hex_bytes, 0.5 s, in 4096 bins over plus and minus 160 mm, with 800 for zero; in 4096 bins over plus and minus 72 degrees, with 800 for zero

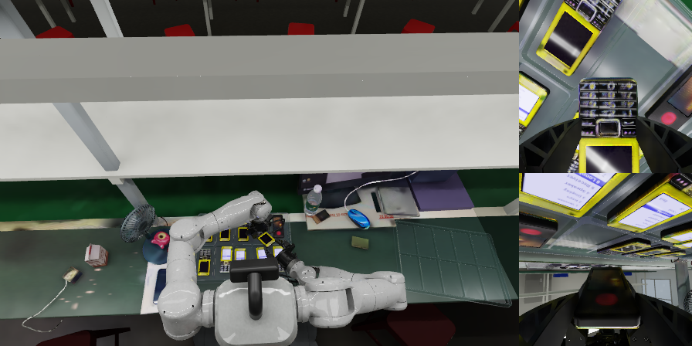R 59 1289 466, -59 35 73, -78 -2 -63, 55. L 17 1307 519, 5 99 -10, 78 2 62, 55. Camera 1391, 1 83 56, 100 -1 0

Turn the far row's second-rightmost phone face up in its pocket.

7F18047EB7FA7F87F51C48147F67FF7FF8007FC816
